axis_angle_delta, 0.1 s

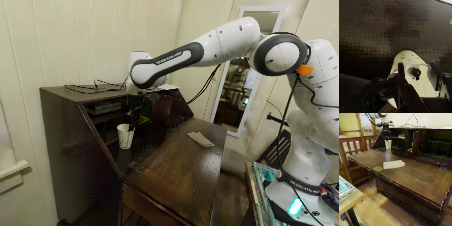R 717 83 117, 1 0 -100, -22 98 0, 38. Camera 353 600 427, 32 -89 -32, -91 -38 16

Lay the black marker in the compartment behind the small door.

position: 0.0 0.0 0.0; rotation: -0.93 0.36 -0.06 0.1; gripper: 3.5
